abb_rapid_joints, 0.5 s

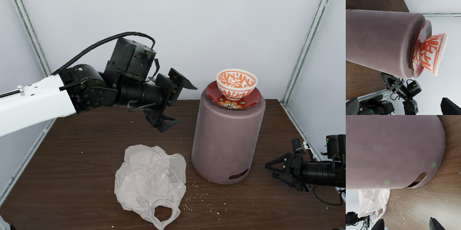R joints -6 52 23 -23 -48 27, 228 -298 115, 49 70 -53, -2 -60 -80, 54. L joints -58 97 100 -33 1 -90, 270 -26 336, 45 -74 -50, 27 -42 87, 91. Camera -174 1 661, 78 0 -63, 0 -100 -1
T_ROB_R: MoveAbsJ [-6.0,52.3,22.8,-22.8,-48.1,27.1], vmax, fine, tool0;
T_ROB_R: g_MoveTo 54.0;
T_ROB_L: MoveAbsJ [-57.7,97.2,100.4,-33.3,0.5,-89.9], vmax, fine, tool0;
T_ROB_L: g_MoveTo 90.8;

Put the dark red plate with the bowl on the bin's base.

T_ROB_R: g_MoveTo 54.7;
T_ROB_L: MoveAbsJ [-57.7,97.2,100.1,-33.2,-0.3,-89.9], vmax, fine, tool0;
T_ROB_L: g_MoveTo 91.2;
